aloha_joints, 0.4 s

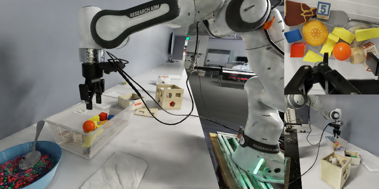R joints 11 28 2 -85 -1 112 11, 673 159 133, -2 1 -100, -5 100 1, 66. Camera 365 617 354, 23 -93 -30, -96 -26 8
[0.193, 0.487, 0.043, -1.481, -0.013, 1.963, 0.194, 0.76]

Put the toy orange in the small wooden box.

[0.208, 0.589, 0.036, -1.407, -0.033, 2.002, 0.210, 0.76]
